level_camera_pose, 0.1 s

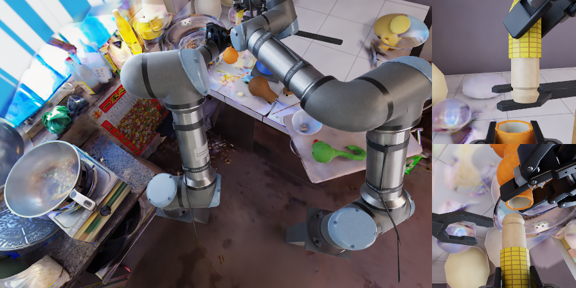R 38 608 888, -35 69 63, -93 -27 -23, 28. L 6 701 873, 58 21 79, 80 3 -60, 34. Camera 973, -10 91 41, 99 11 0
R509652472465569563407473477028 L501675468558521579580503440034

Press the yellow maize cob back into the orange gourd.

R506652472465569564406476474000 L501675468558521579580503440000
